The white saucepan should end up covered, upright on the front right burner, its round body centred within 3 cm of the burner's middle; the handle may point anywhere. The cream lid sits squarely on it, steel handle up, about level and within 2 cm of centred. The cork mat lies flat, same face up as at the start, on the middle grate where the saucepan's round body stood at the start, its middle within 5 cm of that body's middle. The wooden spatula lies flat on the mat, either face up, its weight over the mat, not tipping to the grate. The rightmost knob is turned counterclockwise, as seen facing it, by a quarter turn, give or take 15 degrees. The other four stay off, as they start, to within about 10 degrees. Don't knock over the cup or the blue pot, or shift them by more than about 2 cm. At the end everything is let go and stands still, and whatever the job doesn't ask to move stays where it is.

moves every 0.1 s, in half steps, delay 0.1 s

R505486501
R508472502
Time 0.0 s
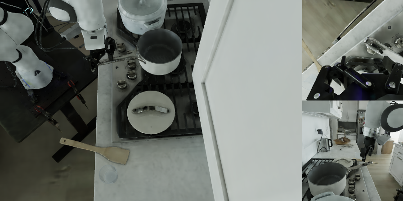C562 R446704394499599488560511579088e334619441

R532438507502498499500
R551404512502496499500
R592404523506488494488
R628416530508480491488
R659468535514472487476
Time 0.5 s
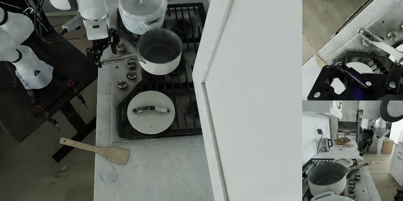C562 R453692395504599487558509581080e336619440

R676510536517466485485
R676538532519464484476
R669548529518466483485
R633538522514472487489
R601522518510480490500
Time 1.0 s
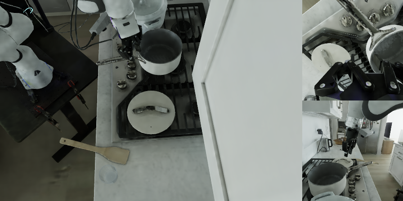C562 R483695402516599497541497591048e353620430

R563504512508486493500
R537492508504492495500
R521486504502494496500
R514486504502496496500
R511490503
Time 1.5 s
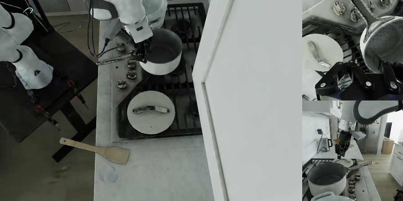C562 R490697403518598499537494593046e359622427

R509492504
R508494502
R507498500
R504500500
hold
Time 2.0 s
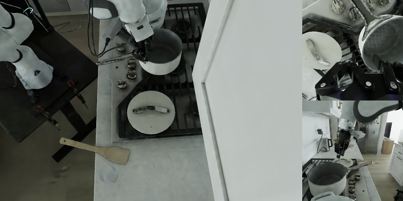C562 R491696404519598500536493593046e360622426

hold
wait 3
R501514502502500503500
R504528502503500510500
R509562504505502513500
R514588504506502518500
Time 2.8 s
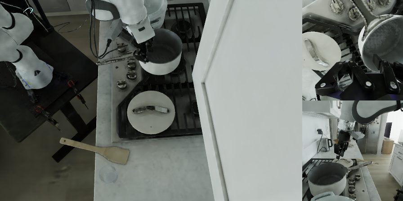C562 R492698404518598501535492593046e362623425

R514602504505504516500
R514602501502504511500
R514580496499504505500
R510558494497506502500
R503532494494506501484
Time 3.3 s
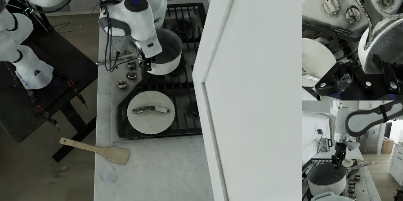C562 R494715405511599507535490593046e370626421

R497514495493506500484
R495502496493506500488
R493500495493506500500
R492500493493506500500
R492500493493506500500
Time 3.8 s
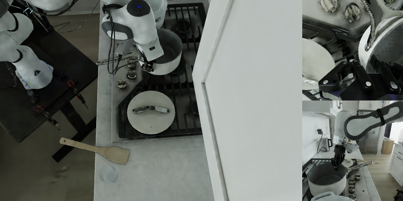C562 R495718405511599507535490593030e371627420

R491500496494504501500
R490500499
R490498499
R493498500
R495498499
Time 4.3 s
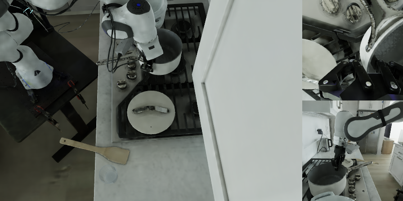C562 R495718405511599504537492593030e371627421

R497498499500500500470
R499500498500500500470
R502500499500500500474
R502502499500500500483
R503502501500500500493
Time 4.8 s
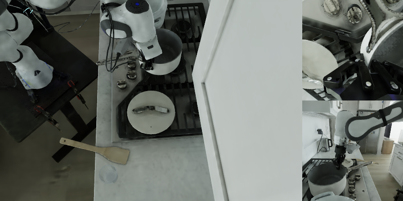C562 R494718405510599503537493593007e370627421

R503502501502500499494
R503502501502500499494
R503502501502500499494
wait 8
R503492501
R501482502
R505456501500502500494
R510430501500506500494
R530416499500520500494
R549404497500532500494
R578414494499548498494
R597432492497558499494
